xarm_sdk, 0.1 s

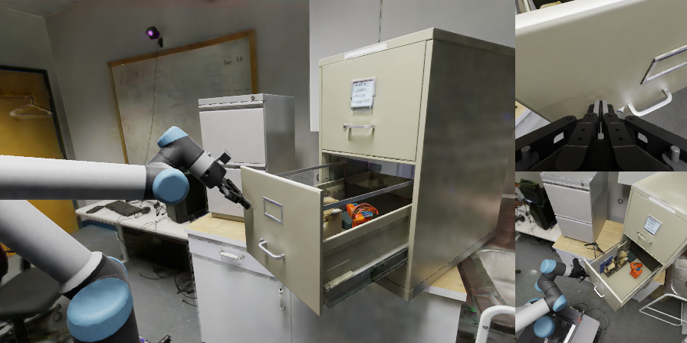R 385 -118 329, 42 -53 -74, -78 -62 0, 1. Camera -202 -540 591, 82 52 -22, 52 -85 -5
arm.set_servo_cartesian([385.2, -117.7, 328.8, 180.0, -42.6, -51.3])
arm.set_gripper_position(12)

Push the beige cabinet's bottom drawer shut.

arm.set_servo_cartesian([399.9, -125.9, 330.5, 180.1, -42.7, -51.5])
arm.set_gripper_position(0)
